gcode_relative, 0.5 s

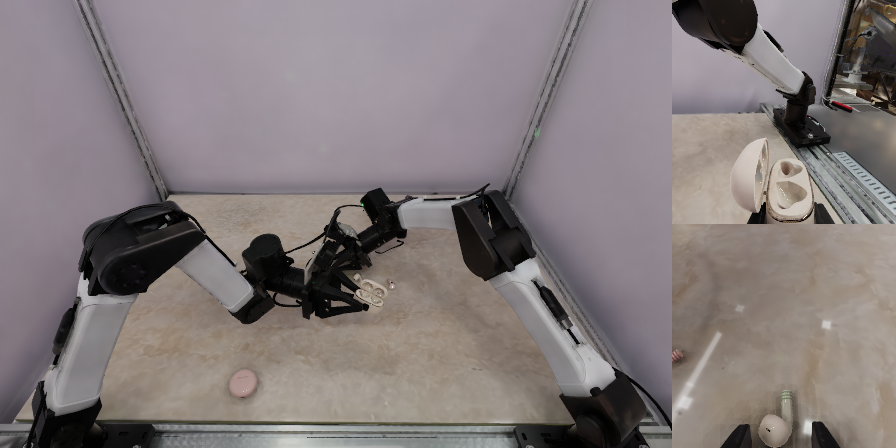R 416 7 18, -21 83 -51, 97 26 1, 32. L 197 -45 150, -37 -93 6, -91 38 17, 23. Camera -179 -11 642, 77 1 -64, 1 -100 -1

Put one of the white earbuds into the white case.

T1 G91 G1 X-0.1 Y-0.4 Z0.2 A0.0 B0.0 C0.0 S31.6
T2 G91 G1 X0.0 Y0.0 Z0.0 A0.0 B0.0 C0.0 S16.5
